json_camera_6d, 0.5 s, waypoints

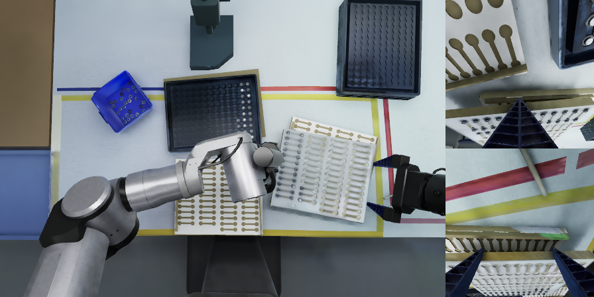R 415 99 708, -29 -1 96, -19 98 -5, 103. L 150 49 722, 37 5 93, 19 -98 -2, 0. Camera 765, -3 -4 -100
{"right": {"position": [0.415, 0.099, 0.708], "rotation": [0.938, 0.191, 0.289, -0.185, 0.982, -0.046], "gripper": 0.103}, "left": {"position": [0.150, 0.049, 0.722], "rotation": [-0.908, -0.187, 0.375, 0.192, -0.981, -0.023], "gripper": 0.000}}

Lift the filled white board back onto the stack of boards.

{"right": {"position": [0.422, 0.069, 0.708], "rotation": [0.917, 0.235, 0.322, -0.235, 0.971, -0.039], "gripper": 0.103}, "left": {"position": [0.198, 0.020, 0.713], "rotation": [-0.870, -0.238, 0.431, 0.250, -0.968, -0.029], "gripper": 0.000}}
